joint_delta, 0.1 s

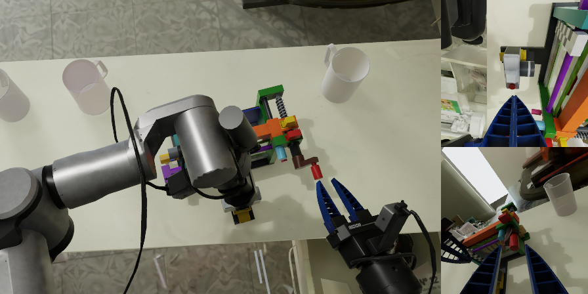R joints 14 -57 39 -119 99 23 73, 345 -164 159, 88 43 -20, 27 -80 -54, 35. L joints -67 36 -58 -96 75 80 -86, 349 -11 148, -2 -25 -97, 95 29 -10, 0. Camera 138 31 1125, 28 1 -96, 2 -100 0

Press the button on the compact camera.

R500500500500500500500501 L492482493511497504493500
